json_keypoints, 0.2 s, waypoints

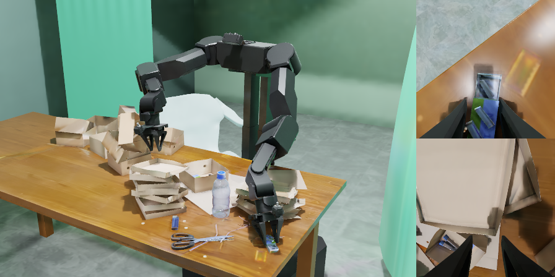R 555 -2 194, 6 17 -98, 26 -95 -15, 35. L 562 547 21, 26 45 -86, 87 -49 1, 39. Camera 1661 1268 843, -70 -63 -34, -67 74 0
{"right": {"points": [547.9, -23.0, 311.9, 547.6, 23.9, 198.1, 561.8, -28.8, 189.7]}, "left": {"points": [531.3, 493.3, 123.4, 588.1, 532.6, 20.9, 536.3, 561.4, 20.3]}}

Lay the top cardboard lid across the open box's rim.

{"right": {"points": [567.3, -29.3, 317.0, 569.7, 16.8, 202.7, 582.0, -37.7, 194.9]}, "left": {"points": [529.8, 495.6, 123.3, 587.1, 534.4, 20.7, 534.4, 563.9, 20.2]}}
